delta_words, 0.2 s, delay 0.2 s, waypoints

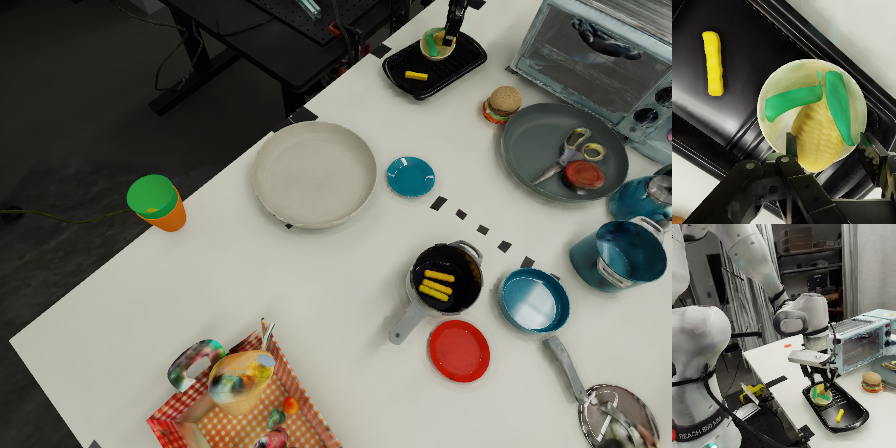R 266 588 795, 0 100 5, 22 -4 97, 49. Camera 654, 0 89 45, 100 0 0

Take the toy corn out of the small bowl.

R right 8 down 12 near 26 tipnear 3 cw 2 tipright 1 close 39
